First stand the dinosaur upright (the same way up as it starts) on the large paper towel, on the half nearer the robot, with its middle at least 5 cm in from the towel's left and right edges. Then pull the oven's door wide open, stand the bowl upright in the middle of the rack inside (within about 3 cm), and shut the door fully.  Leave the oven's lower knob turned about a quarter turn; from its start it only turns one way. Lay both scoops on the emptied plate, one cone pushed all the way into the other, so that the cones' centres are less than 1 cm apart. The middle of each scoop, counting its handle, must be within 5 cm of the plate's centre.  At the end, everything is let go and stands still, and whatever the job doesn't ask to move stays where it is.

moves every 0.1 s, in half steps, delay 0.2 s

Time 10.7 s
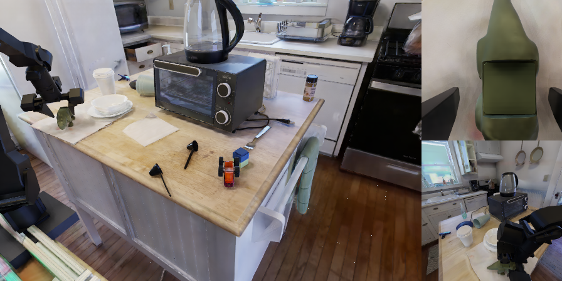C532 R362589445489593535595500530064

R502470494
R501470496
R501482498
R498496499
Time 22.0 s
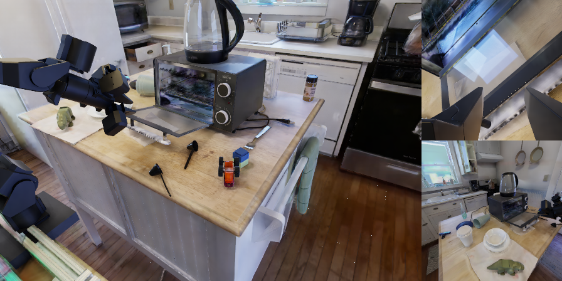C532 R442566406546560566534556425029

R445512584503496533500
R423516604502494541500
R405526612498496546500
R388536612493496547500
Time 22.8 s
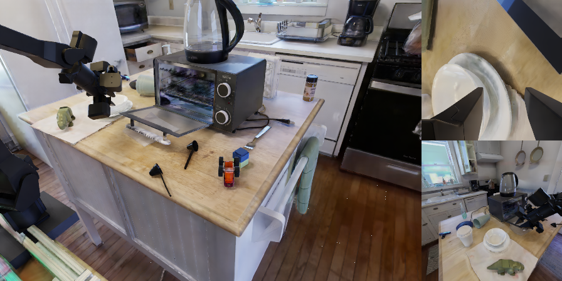C532 R410575441510576565508564424029

R441526527493500514500
R479510511496500505500
R497502503
hold
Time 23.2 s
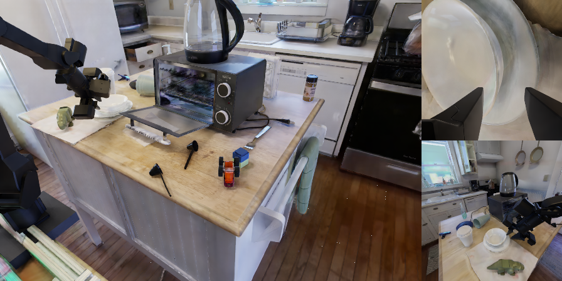C532 R394582449500580560499560420029

hold
hold
R502508507
R503516514
R504520518
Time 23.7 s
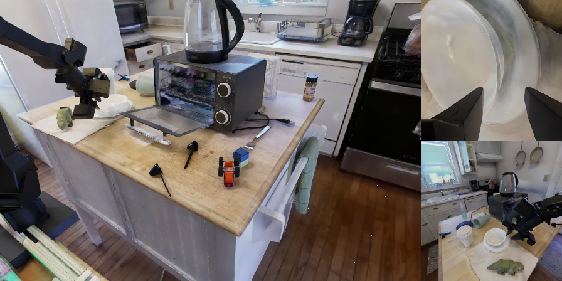C532 R394582450500581559499559419029

R502522518500502500500
R501522515
R501524515
R501520515
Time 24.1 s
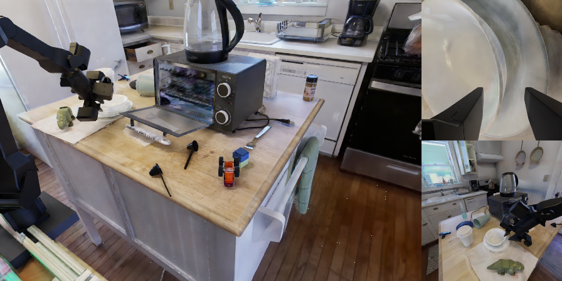C532 R395586453500581559499559419029

R500518513
R499512508
R500508504
R501504503500500500494
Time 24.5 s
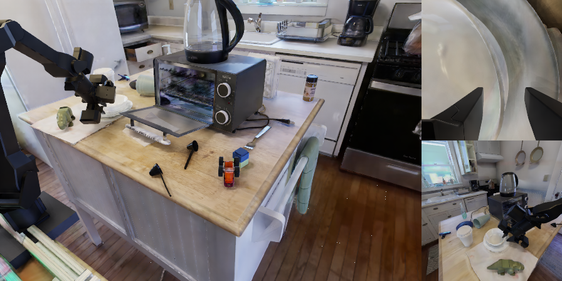C532 R395590456500581559499559419029

R502502501500500500494
R500500500500500500488
R500500500500500500488
R500500500500500500490
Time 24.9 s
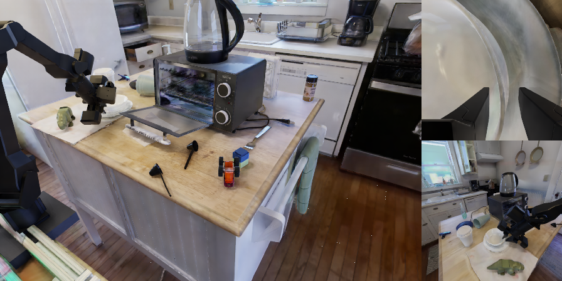C532 R395591456500581559499559419019

R500500500500500500495
R500500500500500500495
hold
hold
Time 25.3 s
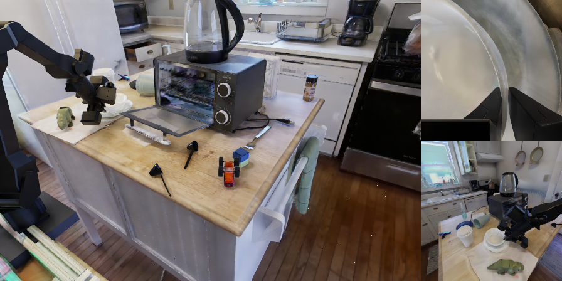C532 R395591456500581559499559419003

hold
R500490500500500500504
R500482500
R500474500
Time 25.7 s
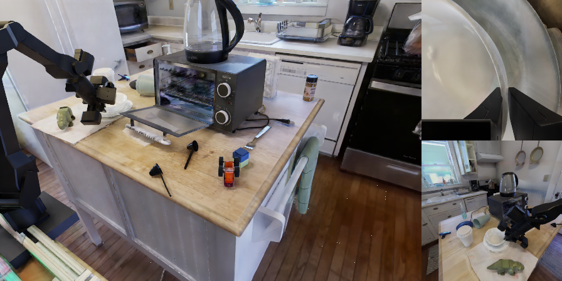C532 R395591456500581558499558419003

R498474499
R500476494
R499478491
R500482487
